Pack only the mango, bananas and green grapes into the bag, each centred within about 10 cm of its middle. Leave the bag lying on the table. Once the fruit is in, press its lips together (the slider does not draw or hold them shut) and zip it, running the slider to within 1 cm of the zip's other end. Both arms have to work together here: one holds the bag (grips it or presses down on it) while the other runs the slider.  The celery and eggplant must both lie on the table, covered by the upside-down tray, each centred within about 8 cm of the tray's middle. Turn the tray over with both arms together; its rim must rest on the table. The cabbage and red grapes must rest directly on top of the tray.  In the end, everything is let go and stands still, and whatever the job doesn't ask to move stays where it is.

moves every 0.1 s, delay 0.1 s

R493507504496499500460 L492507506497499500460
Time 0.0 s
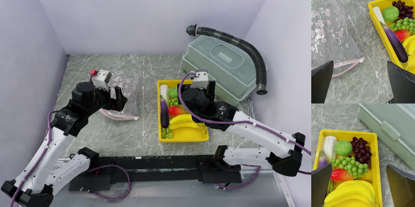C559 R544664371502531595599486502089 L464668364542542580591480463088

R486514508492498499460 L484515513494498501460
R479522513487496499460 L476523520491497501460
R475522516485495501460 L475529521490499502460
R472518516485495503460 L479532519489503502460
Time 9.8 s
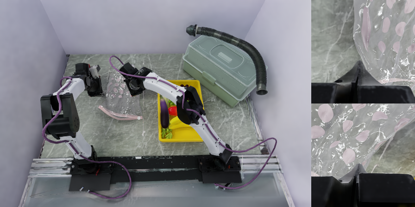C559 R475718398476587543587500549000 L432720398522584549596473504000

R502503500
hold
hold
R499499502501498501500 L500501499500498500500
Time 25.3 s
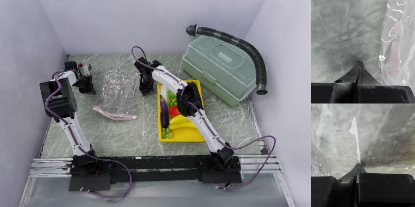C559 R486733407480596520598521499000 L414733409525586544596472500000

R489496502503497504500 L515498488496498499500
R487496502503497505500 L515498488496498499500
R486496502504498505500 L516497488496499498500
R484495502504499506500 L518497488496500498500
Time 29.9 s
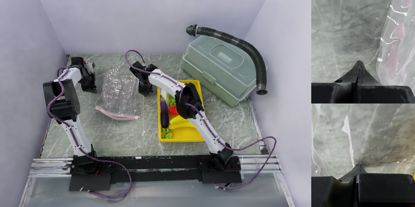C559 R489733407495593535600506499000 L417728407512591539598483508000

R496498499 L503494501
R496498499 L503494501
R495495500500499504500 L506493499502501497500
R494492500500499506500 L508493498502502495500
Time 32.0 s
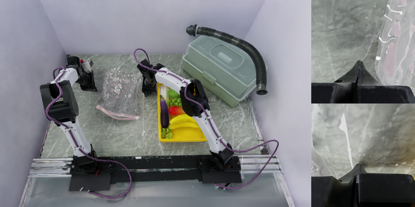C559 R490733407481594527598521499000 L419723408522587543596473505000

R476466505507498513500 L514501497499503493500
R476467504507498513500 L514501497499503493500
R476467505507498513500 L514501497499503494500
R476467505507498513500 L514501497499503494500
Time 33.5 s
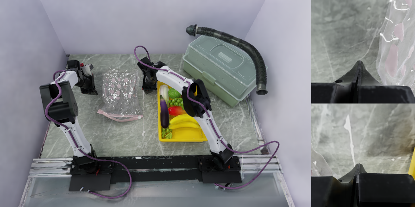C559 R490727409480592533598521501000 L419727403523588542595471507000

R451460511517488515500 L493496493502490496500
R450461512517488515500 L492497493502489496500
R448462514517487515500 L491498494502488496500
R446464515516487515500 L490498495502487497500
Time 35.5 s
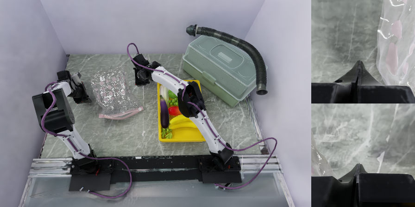C559 R477724419467582547594524524000 L411729393516587547590468530000

R465489484501492510500 L498501509502497500500
R467489485501493510500 L500501508502498499500
R467488485501493510500 L500501508502498499500
R467488486501493510500 L501501507
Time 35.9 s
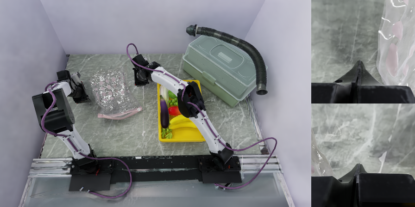C559 R476724419467582546594524525000 L410729393514587547590469531000

R467488486501493510500 L501501507
R467488486501493510500 L501501507
R468488486501493510500 L502501506
R468488486501493510500 L502501506
R467486486501493513500 L503497507502499497500
R466484486501494516500 L504494507502499497500
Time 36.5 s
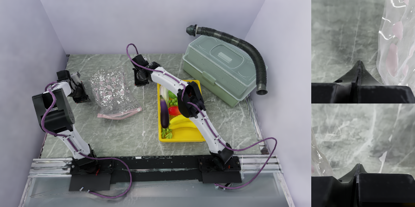C559 R476725419467582546594524525000 L410729394513587547590469531000

R466482485501494517500 L505491507502499496500
R464472487502494519500 L506487507502499496500
R462459491505495521500 L507484508502499495500
R461451494507496522500 L509482508503499495500
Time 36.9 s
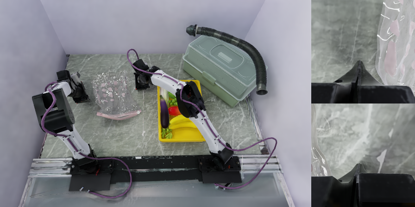C559 R477732416467584543594525525000 L410728393513587547590469532000

R460450493506496522500 L511482510503499495500
R460450493506496523500 L513484509503500494500
R460450493506496522500 L515487509502500494500
R460450493505495521500 L517489508502501494500
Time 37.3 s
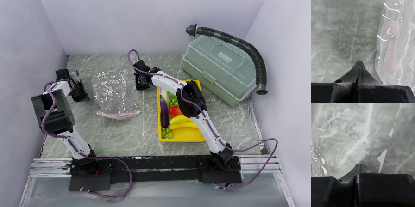C559 R477732416465582545593527524000 L410726395513586549589468533000

R459450494505495520500 L519490508502501493500
R460450494505495520500 L521489508502501493500
R460450494505495520500 L521490508501501493500
R459450494505495520500 L521491508501502494500
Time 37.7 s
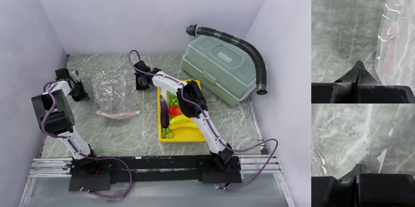C559 R477732416465582545593527524000 L410725395512586549589468534000

R459450493505495520500 L521492508501502494500
R459450493505495520500 L521492507501503494500
R459450493505495520500 L520492507501503493500
R459450493505495520500 L521492507501503493500
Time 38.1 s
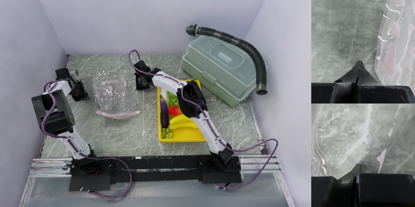C559 R477732416465582545593527524000 L410725395512586550589468534000

R459450494505495520500 L521492507501503493500
R459450493505495520500 L521493506501503493500
R459450493505495520500 L521493506501503493500
R465455494504495519500 L518497505501503494500
R471460495504495517500 L515501505501503495500
R476465496504495515500 L512505504500504495500
R481469496503494513500 L509509504500504496500
R487474497502494511500 L506511503500504497500
R492479498502494509500 L502514502500505497500
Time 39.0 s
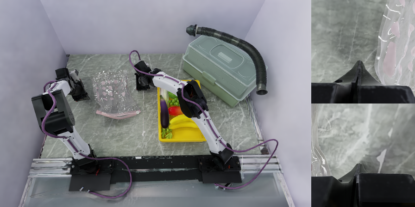C559 R477732416463581545593528525000 L409725395512586550589468534000

R498481499502495508500 L497513499499505497500
R503482500502496507500 L492511497499504497500
R508481501501496506500 L493505496499506501500
R513480503501497505500 L493500497498508506500
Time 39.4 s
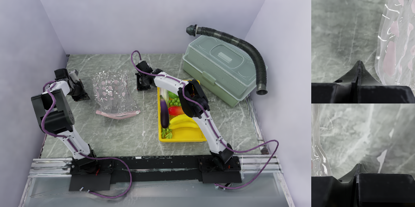C559 R477732416459580544591532527000 L409725395516585551589465530000

R514472502505496502500 L496492498497511514500
R515463501509495499500 L497483500498514521500
R514450496515493495500 L497476504500515526500
R510437494519491494500 L494471504501515529500
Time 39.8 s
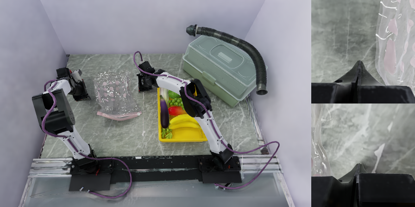C559 R481731413458581541590530532000 L413723395515587547594473519000

R506436496519493496500 L489476503501510525500
R501441485521494498500 L488483503500509521500
R500452474520495500500 L491489503500510517500
R501463464520495500500 L496490504500512516500
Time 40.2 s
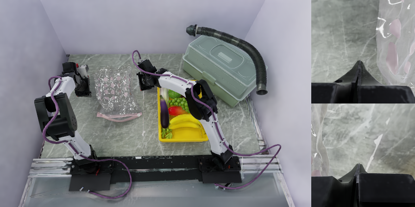C559 R484722407460578548588520542000 L415718395507588547599488507000

R497462465522496502500 L501491507502515513500
R494459471525497505500 L504492509503516511500
R502460475526500504500 L501493510504516510500
R506464493522504504500 L495493510504511509500
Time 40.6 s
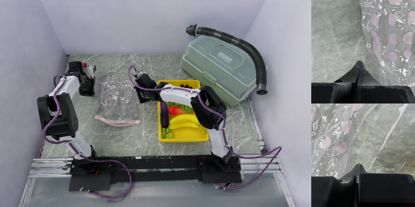C559 R482720388454573551583514554000 L420718395511588545599492491000

R508466494521505503500 L497494511504512508500
R507468491521505503500 L500495512505514507500
R510473479522504501500 L504497513505517507500
R508472485519504502500 L500497513505513507500
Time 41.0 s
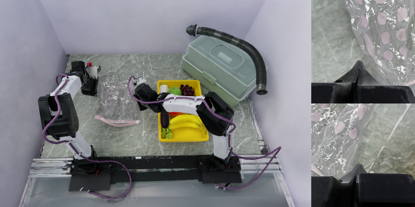C559 R482718381453567557582509557000 L424718396516588545598492480000

R499475489518505505500 L500499514505513507500
R494480493518507506500 L501500515505514507500
R492488487518508506500 L504502516505516506500
R487493483516507507500 L506503517505517506500
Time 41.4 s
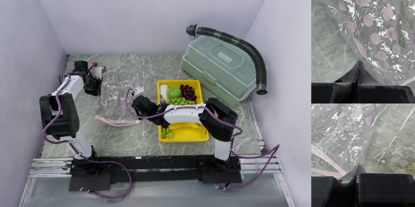C559 R480718371450560563580503561000 L428717396523586545594493466000

R485495489514508508500 L505505517505516506500
R488498499512510508500 L502506516504514506500
R493502504510511506500 L499505516504512506500
R497501505509511505500 L497504516504510506500
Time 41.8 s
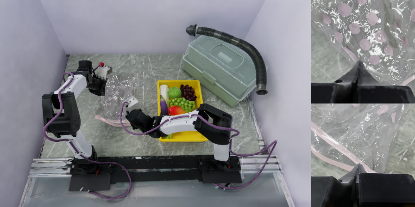C559 R472720361446551567578500563000 L434718398531585543587493450000

R499497506508510505500 L495504515504508506500
R501495507507510505500 L494504514503506506500
R502495509506510505500 L492504513503505506500
R503495509506509505500 L492504513503504506500
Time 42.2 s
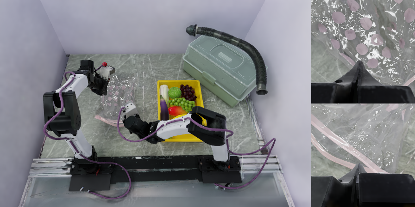C559 R469722359446548569579499562000 L436718399534584542583494444000

R502496509506509505500 L491505512502504506500
R502495508506509504500 L492505512502504506500
R503495508505508504500 L492505513502503506500
R505494510505508503500 L490505511502502506500
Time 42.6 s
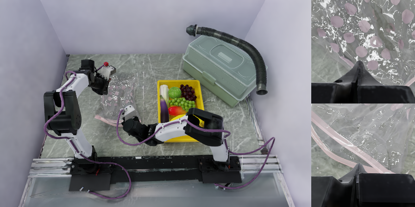C559 R467724357446546570579499561000 L437718400536584541581494441000

R506491513504508504500 L489505511502501506500
R507491514504509504500 L488505511502500506500
R507491514504508503500 L488505511501500506500
R508492513504508503500 L488505511501500506500
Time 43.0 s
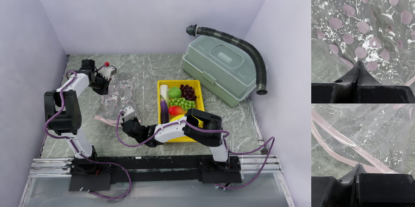C559 R467723357446545571579500561000 L438718400536584541580495440000

R507493512503507502500 L488504510501500506500
R507495510502506501500 L489503506501499505500
R506498507501504500500 L491501503501499504500
R504499504 L494500502501498503500
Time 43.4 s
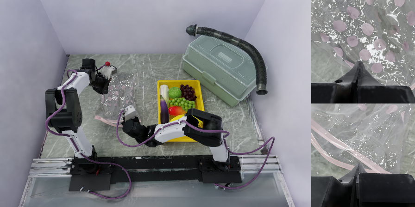C559 R468722359448542575582500557000 L436719402534585541579497439000

R503499503 L496500502
R502499502 L497499502
hold
hold
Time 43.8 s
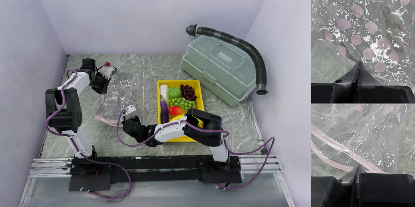C559 R468721360450542576583500556000 L435720402532585542580500440000

hold
hold
R499499491500504500500 L503508500
R498498483500509500500 L506517500
R496497477500514500500 L508524500
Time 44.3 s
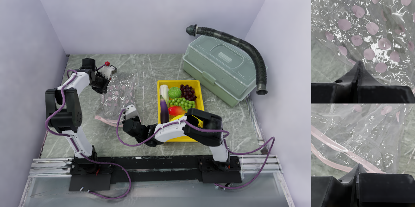C559 R470722360452542577585500553000 L435719404532584544580501440000

R491494472500517500500 L510532496
R491502477501514501500 L508532494496500499500
R499515484501511499500 L508527494497500500500
R507526493501507496500 L506522495
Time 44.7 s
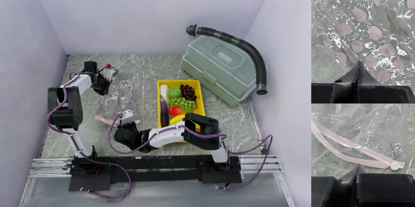C559 R466720352460541582590503543000 L436726404532584543580501440000

R505528498501504496500 L505521494
R502521503501502497500 L505522493
R500517507 L505524492497500499500
R499511511 L505520491497500499500
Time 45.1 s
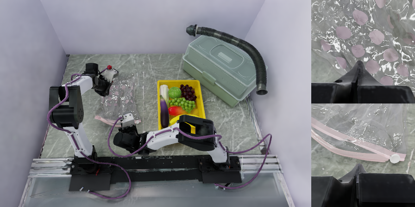C559 R467725352463542583591501540000 L436729405531584544580502440000

R498509513 L505516491497500499500
R499509516 L505511491497500499500
R498509516500499497500 L505510491496500499500
R496509514500498497500 L505511489496500499500
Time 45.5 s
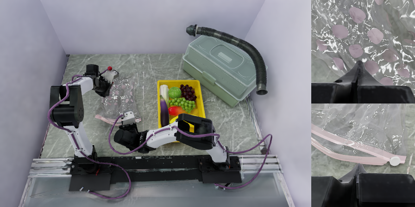C559 R468726357465540584593502538000 L436731405531584545580503440000

R494508514500497497500 L505511489496500499500
R492507513500497498500 L505510490496500499500
R491506515500497498500 L504509490496500499500
R491501517 L504509489495500499500
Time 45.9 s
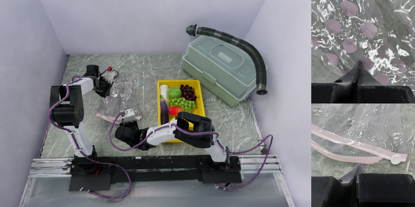C559 R468727360465542584592500539000 L436731406531583546580503441000

R490496518 L503509488495500500500
R488489517 L503509487494500500500
R486486514 L502509487494500500500
R486486510501497501500 L502508487494500500500
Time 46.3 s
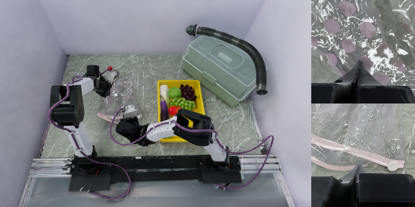C559 R468726365467542584593500537000 L436731406531583547580503441000

R487486509500496500500 L502508487494501499500
R489489506500496500500 L502508487494501499500
R489488507500497500500 L502508487494501499500
R489487506500497500500 L502508487494501499500
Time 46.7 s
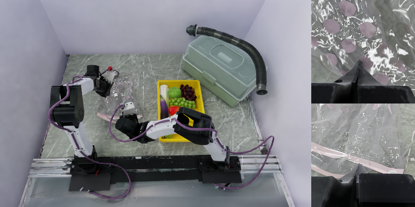C559 R468725368466542584593500537000 L436731406531583547580503441000

R488485506500497500500 L502508487494501499500
R489485506500497500500 L502508487494501499500
R490485506500497499500 L502508487494501499500
R491485506500496499500 L502508487494501499500
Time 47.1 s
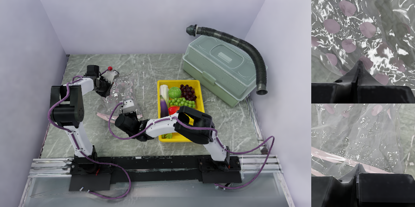C559 R467723370466542584593500537000 L436731406531583547580503441000

R491485505500496500500 L502508487494501499500
R491486504500497500500 L502508487494501499500
R490486502501497501500 L502508487494501499500
R489486500501497501500 L502508487494501499500
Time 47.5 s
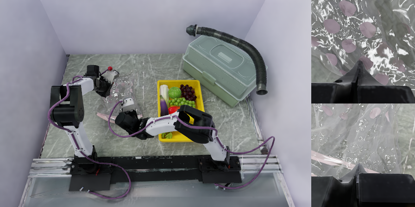C559 R467723371467543584593499537000 L436731406531583547580503441000

R489486500501497501500 L502508487494501499500
R489486500501497501500 L502508487494501499500
R489486500501497501500 L502508487494501499500
R491488500501497502500 L502508487494501499500
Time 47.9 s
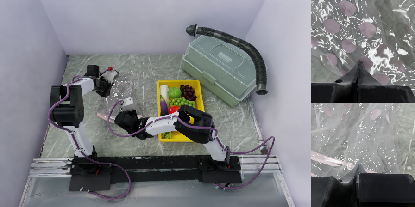C559 R466722371466542584593499538000 L436731406531583547580503441000

R495493499 L502508487494501499500
R498497498 L502508487494501499500
R499497498 L502508487494501499500
R499496499 L502508487494501499500
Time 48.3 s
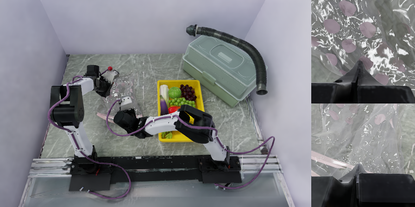C559 R465721371464542583592499540000 L436731406531583547580503441000

R500497500 L502508487494501499500
R500497501 L502508487494501499500
L502508487494501499500
L502508487494501499500
